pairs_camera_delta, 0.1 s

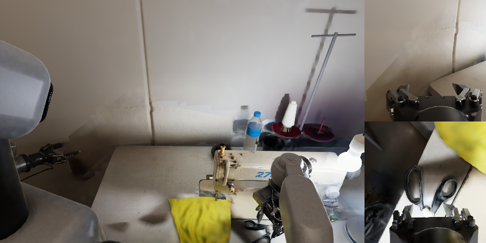R 292 379 796, 0 82 57, -44 -52 73, 61. L -467 112 967, 58 -21 79, 80 32 -50, 88. Camera 779, 0 -82 -57

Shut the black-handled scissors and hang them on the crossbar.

R: position x=+1 y=+0 z=-2 rotation rx=-0.1 ry=+0.0 rz=+0.0 grip=-17
